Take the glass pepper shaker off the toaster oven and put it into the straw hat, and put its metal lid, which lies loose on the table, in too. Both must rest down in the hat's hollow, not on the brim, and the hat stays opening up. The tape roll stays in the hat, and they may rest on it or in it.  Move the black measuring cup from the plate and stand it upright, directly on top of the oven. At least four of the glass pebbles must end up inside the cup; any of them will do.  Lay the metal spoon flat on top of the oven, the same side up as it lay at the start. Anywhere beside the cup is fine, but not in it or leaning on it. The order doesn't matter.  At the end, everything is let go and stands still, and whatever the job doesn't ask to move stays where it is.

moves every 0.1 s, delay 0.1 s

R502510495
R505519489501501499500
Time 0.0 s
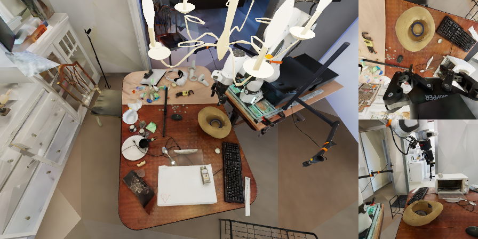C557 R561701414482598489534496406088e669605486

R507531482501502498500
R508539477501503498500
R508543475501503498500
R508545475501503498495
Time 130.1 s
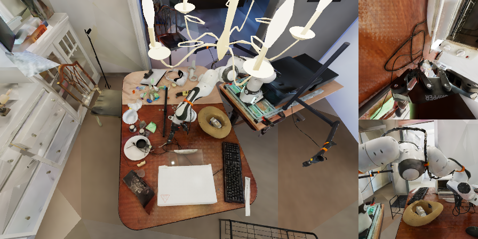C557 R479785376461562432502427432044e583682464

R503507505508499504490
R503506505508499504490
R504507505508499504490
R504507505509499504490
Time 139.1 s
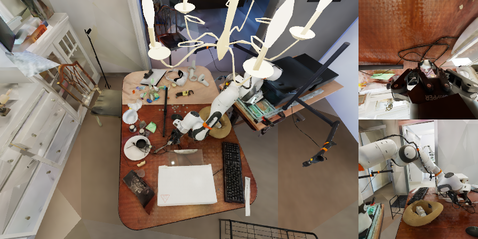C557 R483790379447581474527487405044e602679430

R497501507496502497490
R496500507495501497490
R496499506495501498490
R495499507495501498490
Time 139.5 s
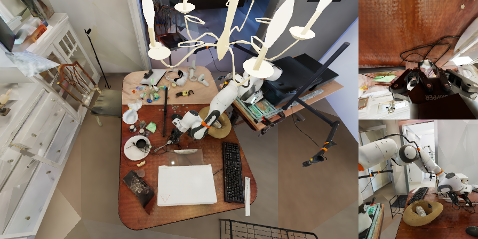C557 R483791381449582473524483404044e601679431

R495498507495501498490
R495499507495501498490
R495499508494500498490
R495499509494500498490
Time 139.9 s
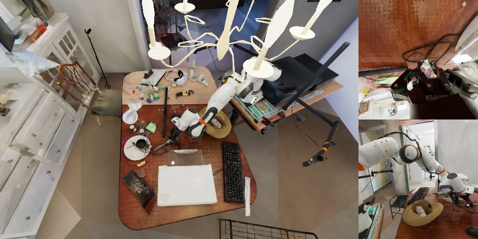C557 R482791383450581470522478405044e598677435

R494498510494501498490
R493497510495501498490
R493498510495501498490
R495499506496501499490
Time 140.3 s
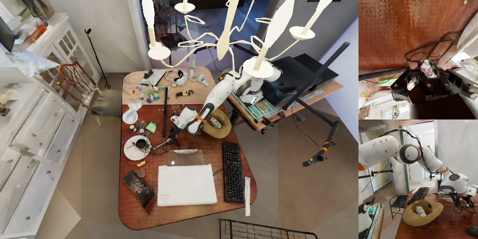C557 R480791385452581466520472406044e595676439

R496499504
R497499503
R497499502
R497499502
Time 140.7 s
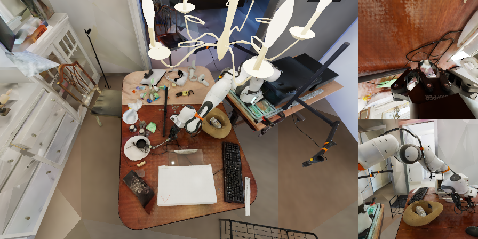C557 R480791386453581465519470407044e594676441

R497499503
R496499504
R496499504
R497499503
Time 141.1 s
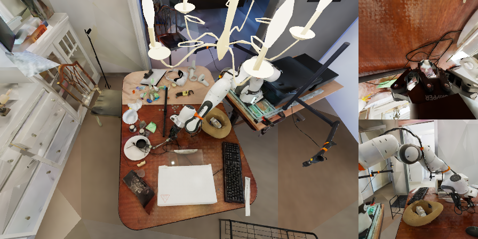C557 R480791386453581464519470407044e594676441

hold
hold
hold
hold
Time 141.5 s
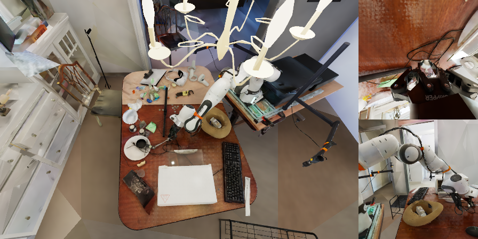C557 R480790387453580464519469407044e593676442

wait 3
R500500499500500499490
R501498498499500499490
R501496498498500499490
R502494497496501498490
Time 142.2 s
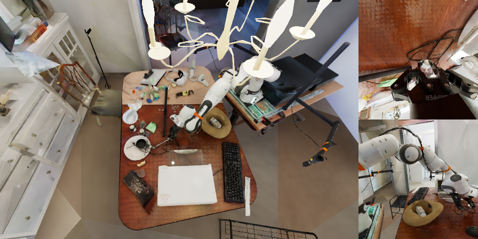C557 R480790387452580464519469407044e593676442

R502493497495501498490
R501493499494501499490
R500494501493501499490
R500494503493501499490
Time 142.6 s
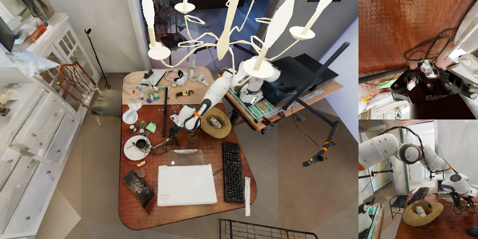C557 R480789385453579461518465408044e592675444

R499494504492501499490
R499494504492501500490
R499494504492501500490
R499494504492501500490
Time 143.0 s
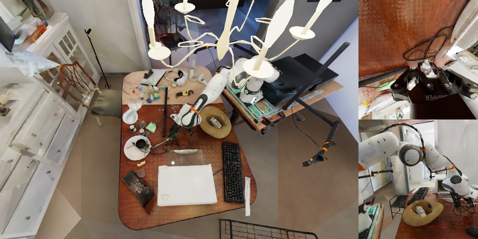C557 R480787385452576456516458411044e589674450

R499497505492501500490
R499500506492501500490
R499502507492501500490
R498503508492501500490
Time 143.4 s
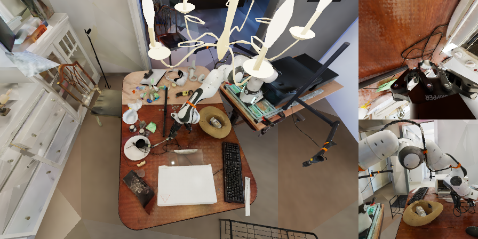C557 R481785385452572450516451414044e586674457

R496502510492502500490
R495502511492502500490
R494502512492502500490
R494502512492502500490
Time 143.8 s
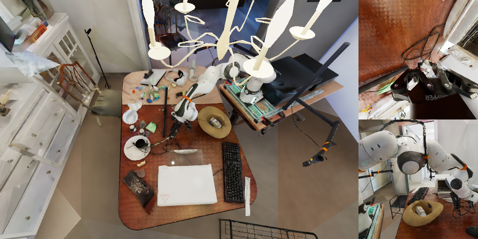C557 R481784387452568444516444418044e583676466

R494502513492502500490
R494502512492502500490
R493501512491502500490
R493501512490501501490e496511527
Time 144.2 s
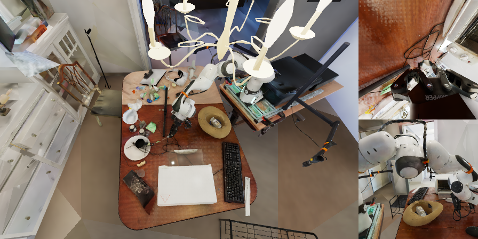C557 R481783389451564441515439422044e582677473

R494500513490501501490e496510528
R494500514490501500490
R494500514489501500490
R495500514490501500490
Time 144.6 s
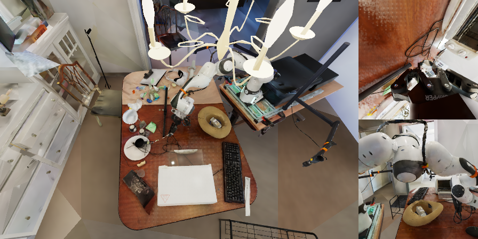C557 R480782392450559436515434427044e581679479

R496500513490500500490
R496500513490500500490
R495500513490500500490
R495500513490500500490
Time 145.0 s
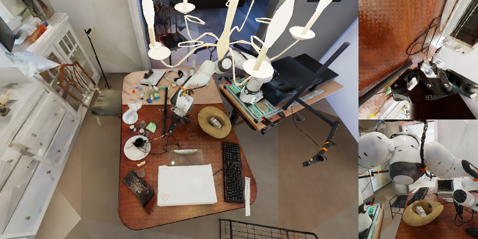C557 R479781395450554432515428432044e581679485

R494500513490500500490
R494500513490499500490
R493500514490499500490
R493500514491500500490
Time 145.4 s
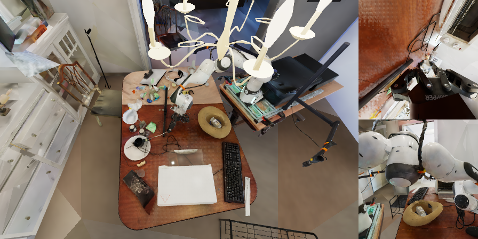C557 R476780399449547428517423439044e581680489

R494501512492500500490
R495502511494500500490
R495502510495500500490
R494502510496499501490
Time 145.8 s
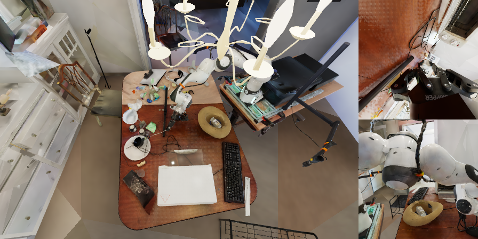C557 R475779401448543426517420442044e581681492

R493501510496499501490
R494502509496500501490
R495503508497500500490
R497504506497500500490
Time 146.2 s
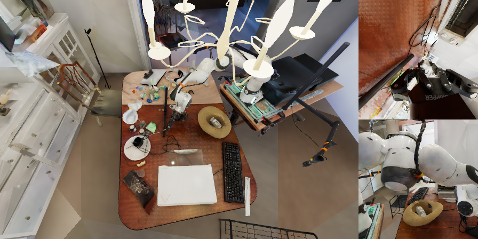C557 R474779403448541425518420443044e581681493

R497504505
R498504504
R497504505
R497504505
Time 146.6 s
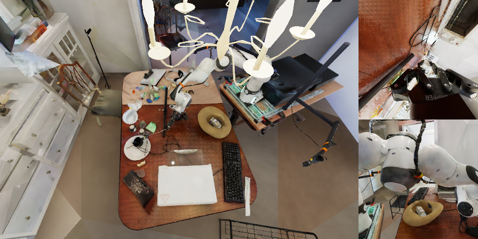C557 R474779403448540425519420444044e581682494

R498503504
R498501502
hold
R498499498
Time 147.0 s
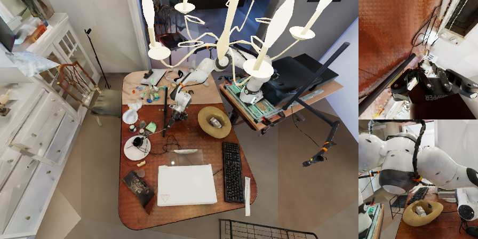C557 R473780404448539424519418445044e581683495

R498499498
R499499499
R499501499
hold
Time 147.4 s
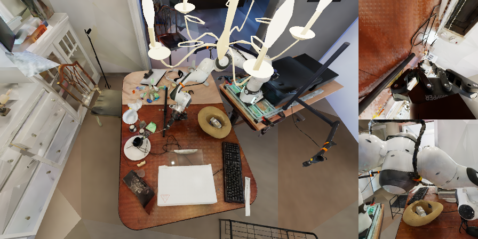C557 R473779404448538424519418446044e581683495

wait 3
R500502501
R500502502
R500501502
R500501501
hold
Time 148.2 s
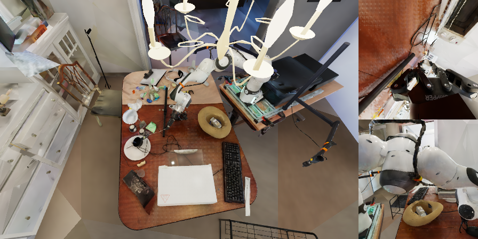C557 R473779404448538424519418446044e581683495

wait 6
R505503498499500499490
R510506496
R514508492499500498490
R517509488499501498490
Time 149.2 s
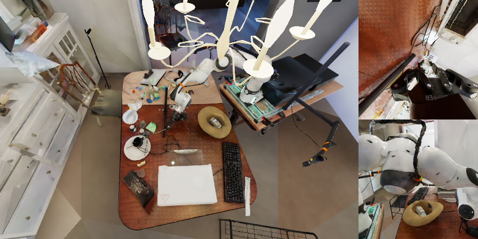C557 R473781403448539424518418445044e581683494

R517507486500502497490
R517504484501502496490
R515501484501502496490
R514499485502502496490
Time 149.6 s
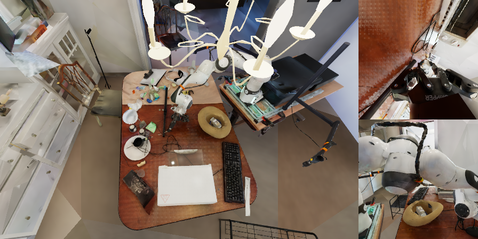C557 R477784400449542425513418444044e581684493

R513498486502502495490
R512498487502502495490
R510498489502503495490
R509498490502503495490
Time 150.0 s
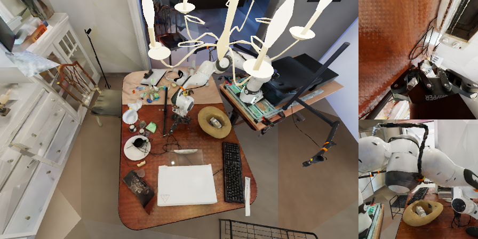C557 R481785396450547427507419442044e580684490

R507498492502503495490
R506498493502502495490
R505499494502501495490
R505499496502501494490
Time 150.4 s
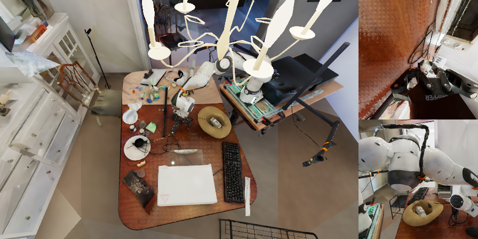C557 R483786393451552430501420440044e580684488

R505499497502501494490
R504499498502500493490
R504500499503500493490
R505501500503499493490
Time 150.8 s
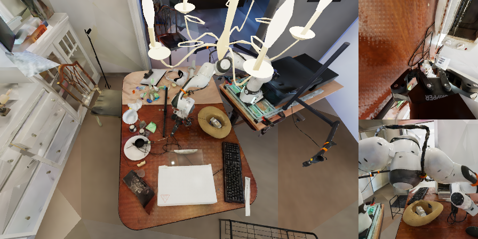C557 R484787392453556431495421439044e580683485

R507499500503499495490
R508498500502499497490
R508497501
R508498503
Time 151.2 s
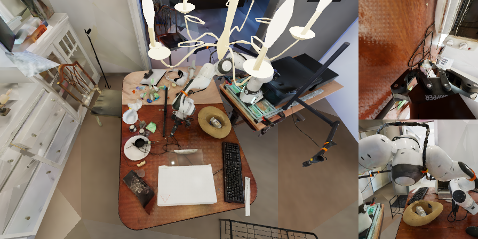C557 R483788391455559433492422437044e580681481

R508499504
R508499503
R508498502
R506497502
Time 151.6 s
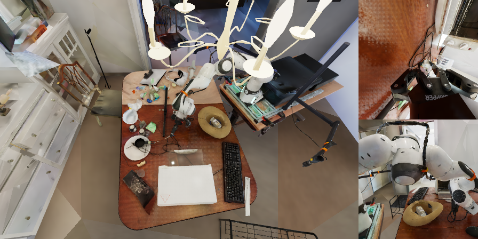C557 R484788392456560433492423437044e580681481

R504497501
R502498501
hold
hold
